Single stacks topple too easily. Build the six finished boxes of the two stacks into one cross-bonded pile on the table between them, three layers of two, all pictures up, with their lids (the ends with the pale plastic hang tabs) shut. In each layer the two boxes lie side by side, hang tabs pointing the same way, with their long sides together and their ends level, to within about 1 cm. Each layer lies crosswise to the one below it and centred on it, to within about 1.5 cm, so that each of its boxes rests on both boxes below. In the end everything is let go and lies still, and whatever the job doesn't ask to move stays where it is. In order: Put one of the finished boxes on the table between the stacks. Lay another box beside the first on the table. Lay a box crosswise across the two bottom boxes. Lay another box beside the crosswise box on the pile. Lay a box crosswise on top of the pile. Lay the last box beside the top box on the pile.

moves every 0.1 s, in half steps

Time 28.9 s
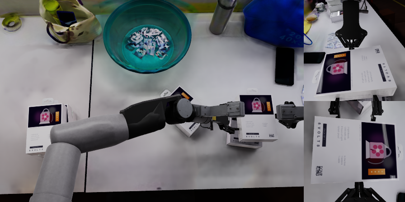C571 R612729313460590516501482598000e631646227 L581731312582556507499514401071e453672279

R478496500502496504500 L515480492501502494500
R478496500502496504500 L515480490501502494500
R478496498500496504500 L515480490499502494500
R478496498500494504500 L517480490499502494500
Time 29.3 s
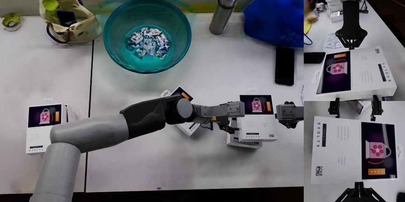C571 R612729313460590517501482598000e631646227 L581731312583556507499514401071e453672279

R478496500500494504500 L515480492
R478496500502494504500 L515480492
R478496500502496504500 L517480492
R478496500 L517480492
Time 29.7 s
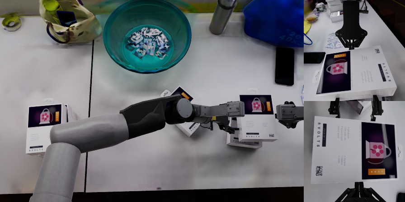C571 R612729313460590517501482598000e631646227 L581731312583556507499514401071e453672279

R478496498500496504500 L517480492
R478496498500496504500 L517480490
R478496498500494504500 L517480490
R460482496500494504500 L499468488
